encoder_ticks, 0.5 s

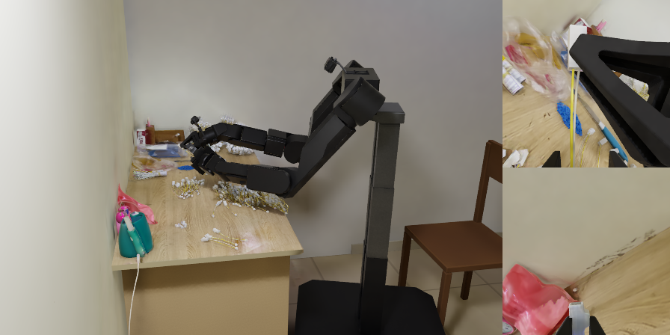R joints -37 0 6 -65 -46 -1 36, 673 -91 189, 85 47 -25, 20 -72 -66, 9. L joints 39 2 -29 51 61 -19 -18, 620 -75 154, 65 -76 -6, -53 -51 68, 26. Camera 123 1777 798, 13 -93 -34, -99 -14 0
1623,2051,2115,1303,1524,2036,2456,9,2488,2070,1723,2632,2736,1835,1840,26

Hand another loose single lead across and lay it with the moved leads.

1624,2053,2115,1304,1520,2038,2456,0,2494,2065,1719,2621,2736,1831,1844,0
